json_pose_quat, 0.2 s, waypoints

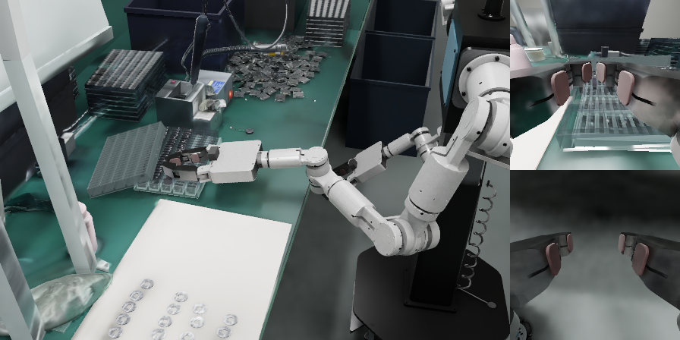R 410 -438 -418, 74 0 -67, 0 -100 0, 101. L 852 218 84, 98 2 -19, 2 -100 -3, 20. Base. Camera 304 1677 1165, 15 -80 -58, -98 -19 0
{"right": {"position": [0.410, -0.438, -0.418], "rotation": [0.001, 0.913, 0.002, 0.407], "gripper": 0.101}, "left": {"position": [0.852, 0.218, 0.084], "rotation": [0.017, -0.771, 0.003, -0.637], "gripper": 0.020}, "base": [0.000, 0.000, 0.000]}

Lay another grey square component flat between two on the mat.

{"right": {"rotation": [0.002, 0.914, 0.003, 0.406]}, "left": {"position": [0.852, 0.218, 0.088]}}
